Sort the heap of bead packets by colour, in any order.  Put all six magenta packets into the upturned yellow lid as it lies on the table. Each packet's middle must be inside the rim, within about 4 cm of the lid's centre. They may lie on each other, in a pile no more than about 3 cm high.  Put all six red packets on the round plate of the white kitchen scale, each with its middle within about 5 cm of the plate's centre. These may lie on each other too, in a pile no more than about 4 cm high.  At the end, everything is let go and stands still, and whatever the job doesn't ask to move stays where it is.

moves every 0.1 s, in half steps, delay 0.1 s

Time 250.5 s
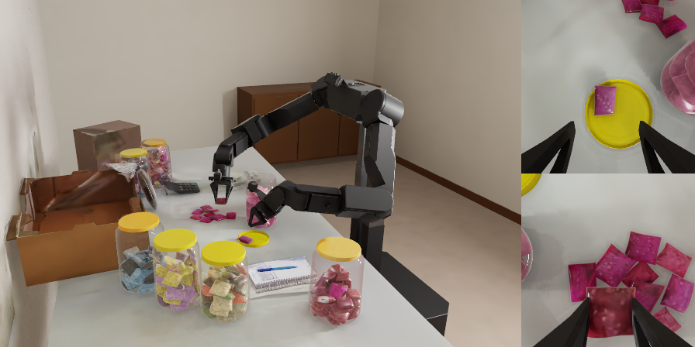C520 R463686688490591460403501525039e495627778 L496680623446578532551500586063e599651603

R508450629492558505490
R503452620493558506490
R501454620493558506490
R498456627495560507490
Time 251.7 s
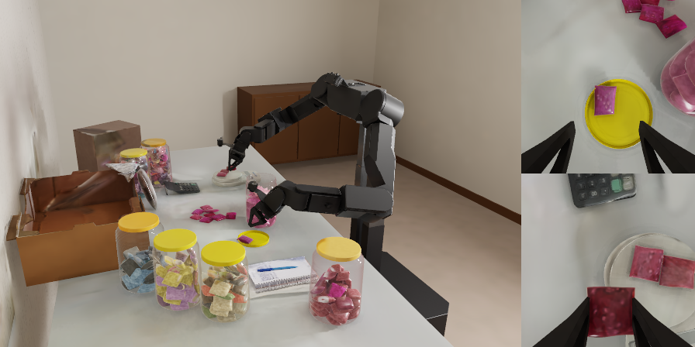C520 R465678763457590500501500600039e520630824 L496680623445578532551500586063e599651603

R485508548500522506490
R488524527499510504490
R489526513499506502490
R488524504
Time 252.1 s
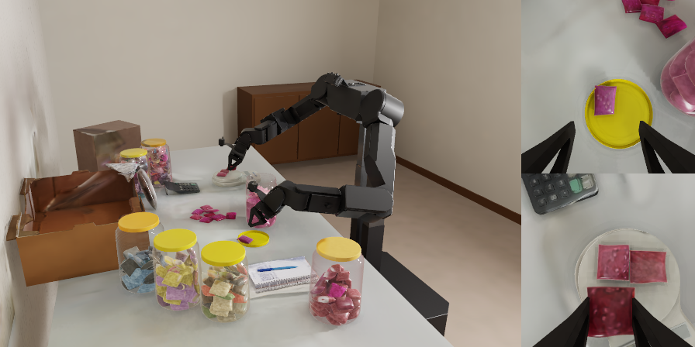C520 R465684770456590505510499599039e524631826 L496680623445578532551500586063e599651603

R485514495
R488512498
R487506500
R488504498
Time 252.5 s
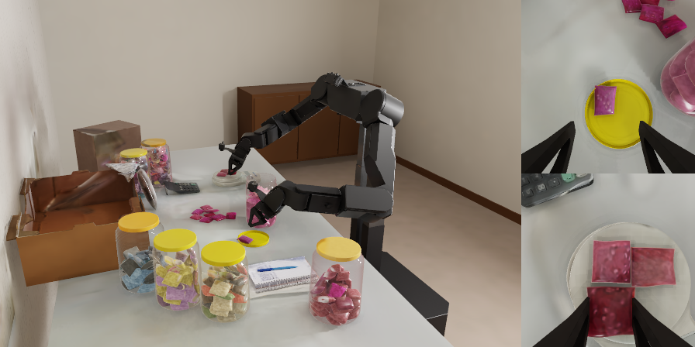C520 R465688770456590505510499599039e525634825 L496680623445578532551500586063e599651603

R488500498
R486498497
R486492497
R486490497
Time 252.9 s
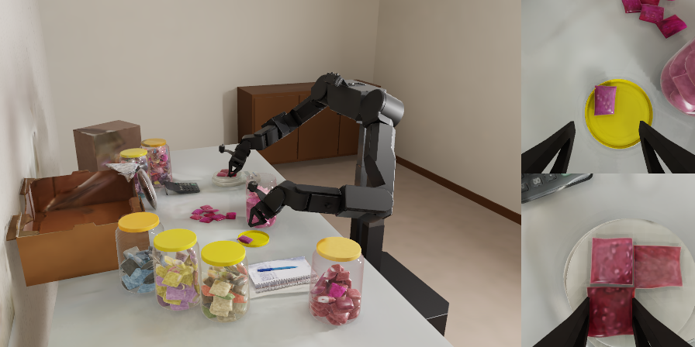C520 R465690770456590506510499599039e526635825 L496680623445578532551500586063e599651603

R486490497
R486490497
R488488498
R488488498
R491490497
